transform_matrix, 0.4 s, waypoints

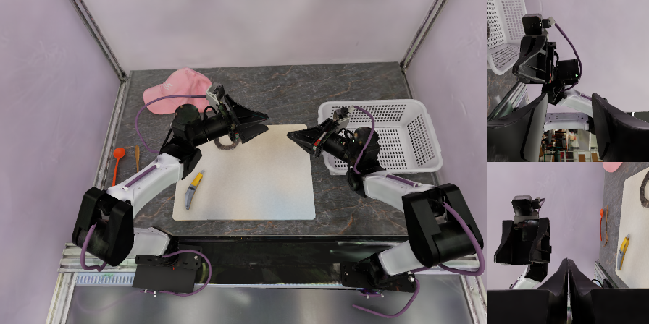R 326 -41 221, 53 85 -2, 3 -4 -100, 0. L 307 45 301, 49 -87 1, -5 -2 100, 48. Camera -133 5 945, 44 10 -89, 11 -99 -6
right matrix: 0.847 0.032 0.530 0.326 -0.529 -0.039 0.848 -0.041 0.048 -0.999 -0.016 0.221; gripper: 0.000
left matrix: 0.872 -0.055 0.487 0.307 0.487 -0.017 -0.873 0.045 0.056 0.998 0.012 0.301; gripper: 0.048

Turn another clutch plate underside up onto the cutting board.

right matrix: 0.870 0.079 0.487 0.320 -0.488 -0.005 0.873 -0.015 0.071 -0.997 0.035 0.235
left matrix: 0.859 -0.074 0.507 0.313 0.508 -0.002 -0.861 0.044 0.065 0.997 0.036 0.307
